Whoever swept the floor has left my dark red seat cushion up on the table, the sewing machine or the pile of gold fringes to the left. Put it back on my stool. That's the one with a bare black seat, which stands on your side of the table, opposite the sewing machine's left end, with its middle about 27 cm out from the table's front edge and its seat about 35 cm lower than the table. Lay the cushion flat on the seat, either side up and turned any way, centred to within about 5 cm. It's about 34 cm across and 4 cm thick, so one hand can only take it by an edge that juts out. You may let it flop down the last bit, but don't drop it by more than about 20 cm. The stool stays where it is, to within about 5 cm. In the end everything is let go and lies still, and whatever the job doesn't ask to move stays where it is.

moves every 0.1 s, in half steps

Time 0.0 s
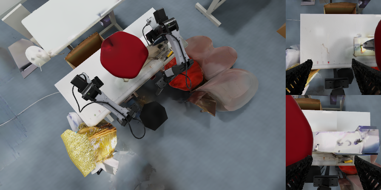C580 R519716398469588536575499567094 L417717307471589536576499565094

L501498508510496499500
L502496516520492499500
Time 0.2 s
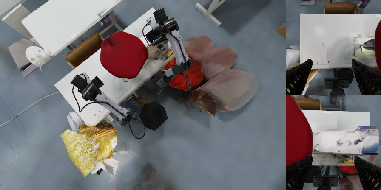C580 R519716398469588536575499567094 L417718307471589536576498565094

L502490529538484500500
L504476541556480502500
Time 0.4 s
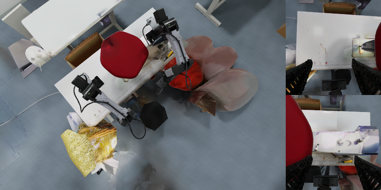C580 R519716398469588536575499567094 L418720309472587540573493568094

L509458546570476502500
L509448548579474502500
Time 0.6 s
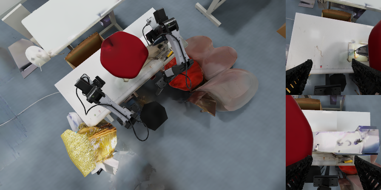C580 R519716398469588536575499567094 L419720311470581550569483570094

L515444549583476496500
L524442546586480493500
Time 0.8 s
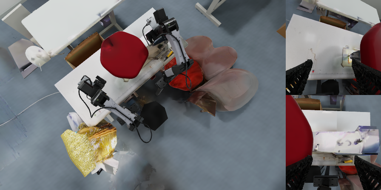C580 R519716398469588536575499567094 L421719313468573561563469571094

L539442540585486486500
L554442534585490484500
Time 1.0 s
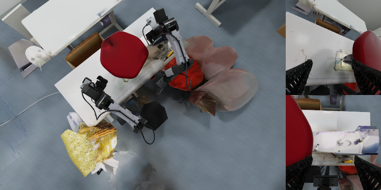C580 R519716398469588536575499567094 L425718314467562571558454567094

L573448525584498478500
L587454515583504474500
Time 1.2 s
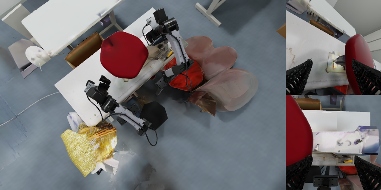C580 R519716398469588536575499567094 L429718315468554578554443561094

L596466508578512467500
L599478503572518462500
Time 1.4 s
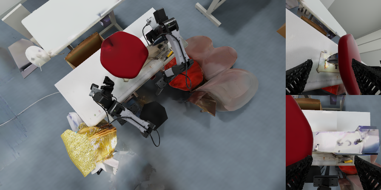C580 R519716398469588536575499567094 L438719314474539588547425547094

L596498508565526457500
L591512512559534456500
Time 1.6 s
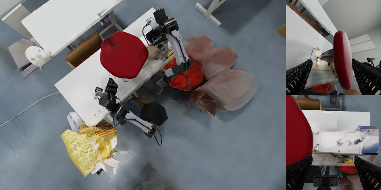C580 R519716398469588536575499567094 L445722314481528594539414533094

L580512518549540457500
L570502520544542460500
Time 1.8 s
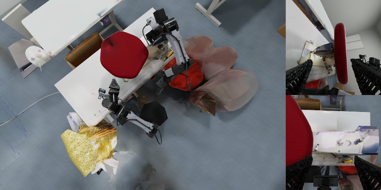C580 R519716398469588536575499567094 L450728316492520598527406522094

L560482519539540469500
L552474518534536477500
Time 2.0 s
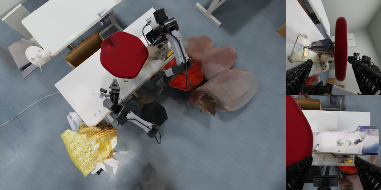C580 R519716398469588536575499567094 L452730317499515599519403515094

L545466513526530486500
L537464508524526491500
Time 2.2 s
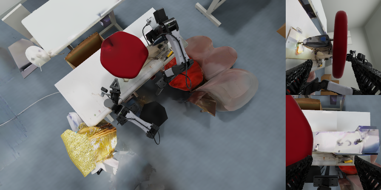C580 R519716398469588536575499567094 L455730318507509599513401508094

L526466502518518499500
L518472501514512504500
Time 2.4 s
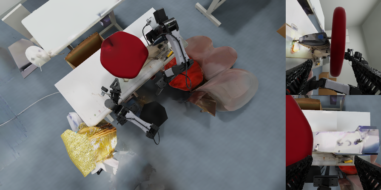C580 R519716398469588536575499567094 L457729319512505599510401504094

L514476498509508505500
L512480498507506507500
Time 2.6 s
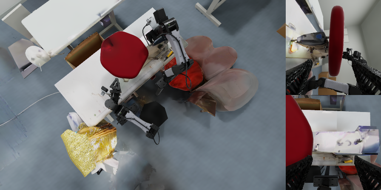C580 R519716398469588536575499567094 L457728319512504599510401503094

L510484498505506507500
L510486499505504507500
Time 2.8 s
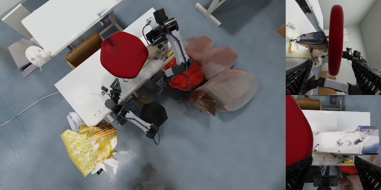C580 R519716398469588536575499567094 L457727319513503599510401502094

L508486499505504507500
L506488499503502505500
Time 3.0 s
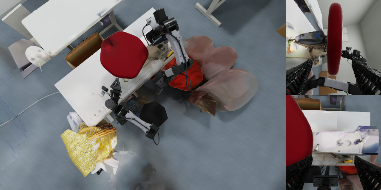C580 R519716398469588536575499567094 L458727319514503599511401501094

L502492498
L502494498
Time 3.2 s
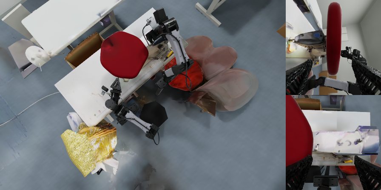C580 R519716398469588536575499567094 L458726319515502599512401500094

L500496498
hold
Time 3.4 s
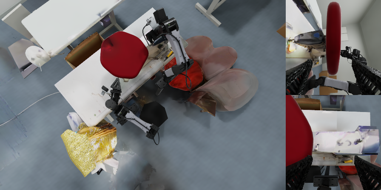C580 R519716398469588536575499567094 L458726319515502599512401500094

hold
hold
L502498510
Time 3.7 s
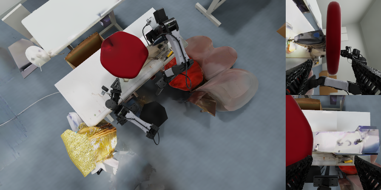C580 R519716398469588536575499567094 L458726319515502599512401500094

L505496521
L504496531
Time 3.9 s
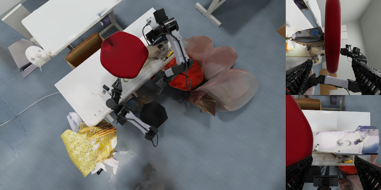C580 R519716398469588536575499567094 L461726320520502598513401499094

L490498537500492500500
L480498539498486500500
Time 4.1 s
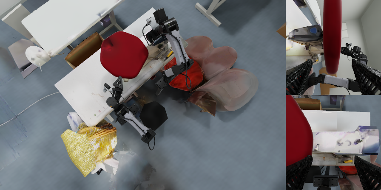C580 R519716398469588536575499567094 L463726323521502598512401499094

L478498539500484502500
L478494539500484502500
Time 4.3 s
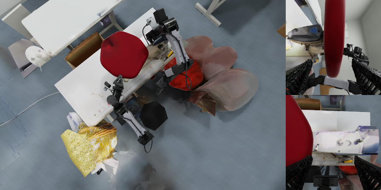C580 R519716398469588536575499567094 L463727325521503598511401501094

L478490539501484504500
L480488539501486504500
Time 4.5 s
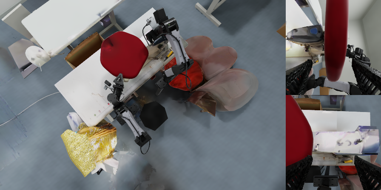C580 R519716398469588536575499567094 L463728328520504598511401502094

L482486540503486507500
L482484540505488507500
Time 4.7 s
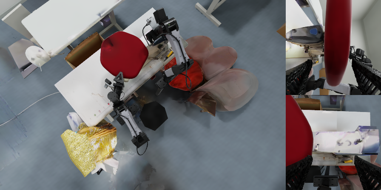C580 R519716398469588536575499567094 L464728331520505598511401503094

L484482538505488507500
L484482538505488507500
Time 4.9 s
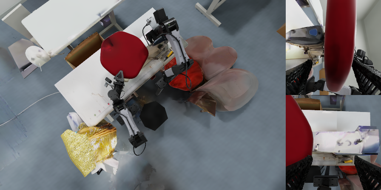C580 R519716398469588536575499567094 L464729333520506598511401504094

L487478536507488507500
L484478526507488507500
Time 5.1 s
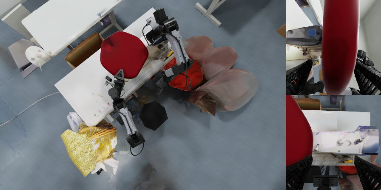C580 R519716398469588536575499567094 L464728336519506598511401504094

L481480517507488507500
L482480510507490505500
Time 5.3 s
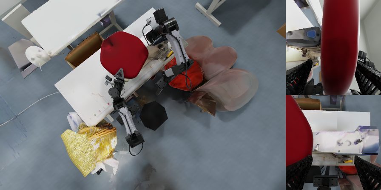C580 R519716398469588536575499567094 L464728336518505598511401503094

L485480508507492505500
L487484506505494505500
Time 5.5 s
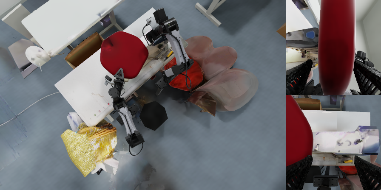C580 R519716398469588536575499567094 L463727336517504598512401502094

L489488506503494505500
L489490506501494504500
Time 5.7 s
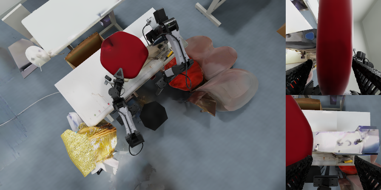C580 R519716398469588536575499567094 L463726337516504599512401502094

L493492503
L498496502
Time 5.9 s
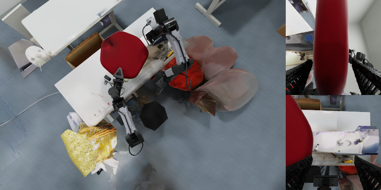C580 R519716398469588536575499567094 L462726337514503599513401502094

hold
hold
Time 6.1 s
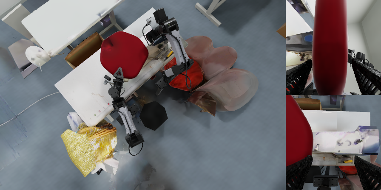C580 R519716398469588536575499567094 L462725337514503599514401501094

hold
L502502500500502500460
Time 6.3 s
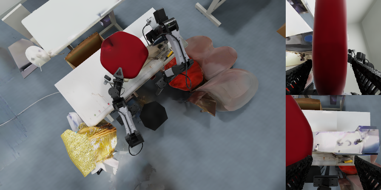C580 R519716398469588536575499567094 L462725337514503599514401501085

L502502500500502498460
L502502500500502498460
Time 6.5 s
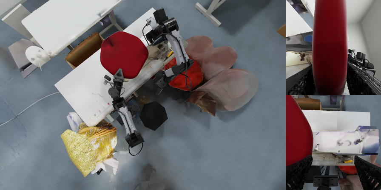C580 R519716398469588536575499567094 L462725337514503599514401501051

L502502500500502498460
L500502500500502498460
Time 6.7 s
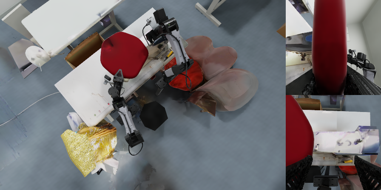C580 R519716398469588536575499567094 L462726338514504599514401502035

L502496498502500500464
L500496498502500500465
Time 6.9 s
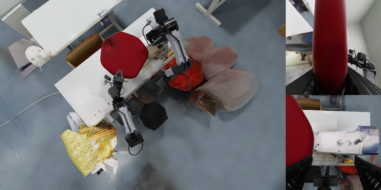C580 R519716398469588536575499567094 L462726338514505599513401503035

L500496498502500500466
L500500498502500500466
L493476491
L487454482
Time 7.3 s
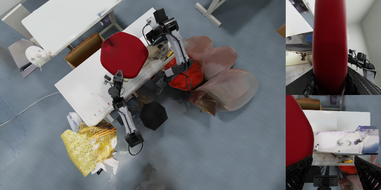C580 R519716398469588536575499567094 L461726337514505599513401503035

L480410469505498497490
L474370458513494494490
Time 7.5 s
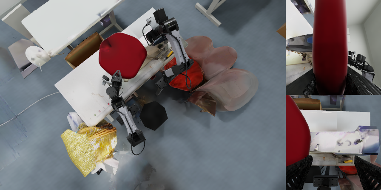C580 R519716398469588536575499567094 L458723336512507599511401506035

L477352448519490495490
L484352443523490497490
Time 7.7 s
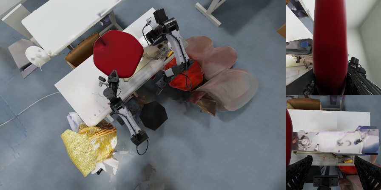C580 R519716398469588536575499567094 L454712333506502600509400502035

L493388450517494496490
L496420459511496496490
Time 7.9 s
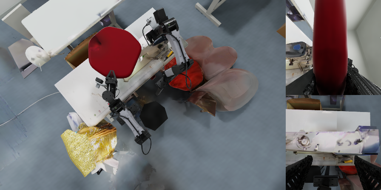C580 R519716398469588536575499567094 L452704329503498600509400498035

L504454474505500495490
L511468483
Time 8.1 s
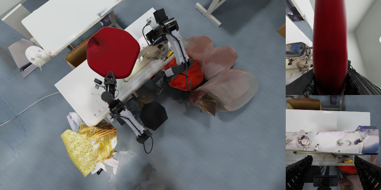C580 R519716398469588536575499567094 L451703328502499600506400499034

L516470488
L514466488507502505490
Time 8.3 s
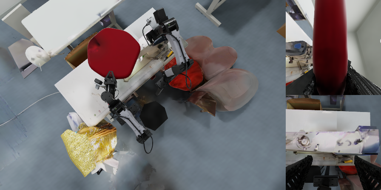C580 R519716398469588536575499567094 L451704328502500600504400500034

L514462488509502507490
L514460488509502507490
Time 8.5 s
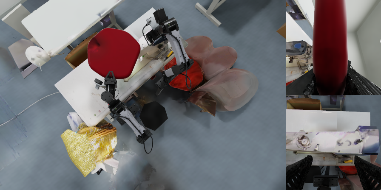C580 R519716398469588536575499567094 L452704328502500600504400500034

L512462488509502507490
L509472491507502505490
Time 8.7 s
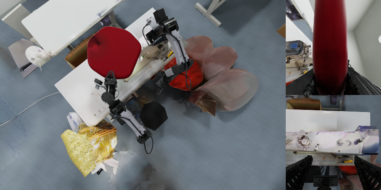C580 R519716398469588536575499567094 L453700327503497600506400497034

L503488496
hold
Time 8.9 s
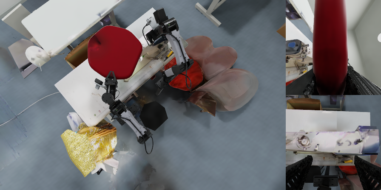C580 R519716398469588536575499567094 L454699326504496600507400496034

L494502501
L494502501
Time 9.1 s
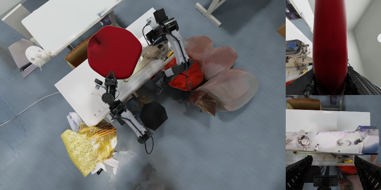C580 R519716398469588536575499567094 L453699326504496600507400496034

L495502503
L496502501
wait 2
L486488488500490500490
L471474476501482496490
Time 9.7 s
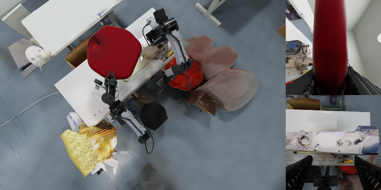C580 R519716398469588536575499567094 L452699326502496600507400496034

L451452450499466492490
L444434427498456488490
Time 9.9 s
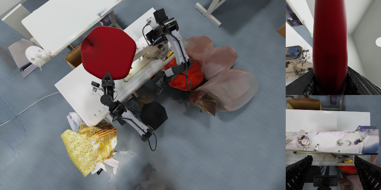C580 R519716398469588536575499567094 L446694322491495599507400495034

L446434413496450485490
L454448412495450481490
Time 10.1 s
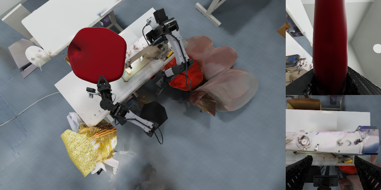C580 R519716398469588536575499567094 L440685313473492596510401494034

L461476419492450473490
L466494426491452468490
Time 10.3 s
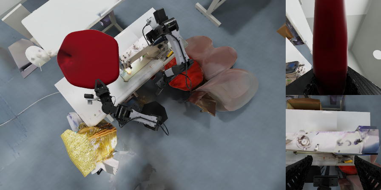C580 R519716398469588536575499567094 L437679306458492590511401496034

L466508430491450464490
L464516430493448465490
